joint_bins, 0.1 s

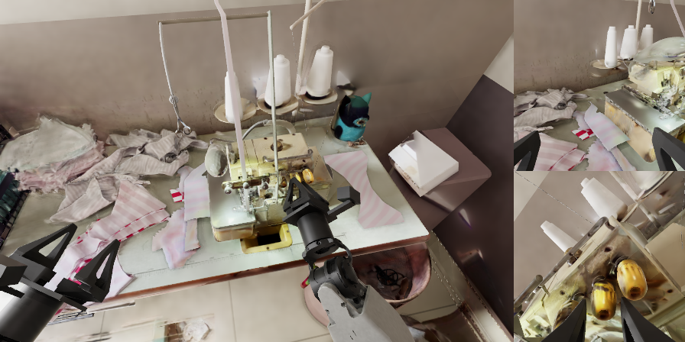R joints 17 -10 23 131 -42 2 -33, 490 -97 176, 100 0 1, 0 -71 -70, 28. L joints -32 16 28 -139 29 22 35, 402 290 232, 87 -50 0, -50 -87 0, 89. Torso joints -415. Base. Head -10 50. Camera 169 52 622, 64 -11 -76, -18 -98 0

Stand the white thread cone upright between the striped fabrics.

128 127 129 128 127 130 127 77 128 128 128 128 128 128 128 251 128 128 128 128 128 128
